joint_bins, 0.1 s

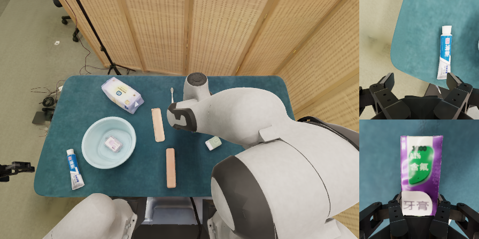R joints 26 20 -5 -132 4 152 128, 493 -64 64, 0 0 -100, -42 91 0, 49. L joints 52 -24 15 -158 9 135 -11, 152 586 204, 0 0 -100, 42 -91 0, 85. Camera 152 -23 857, 37 2 -93, 6 -100 0

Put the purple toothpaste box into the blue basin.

128 128 128 128 128 128 128 27 128 128 128 128 128 128 128 255
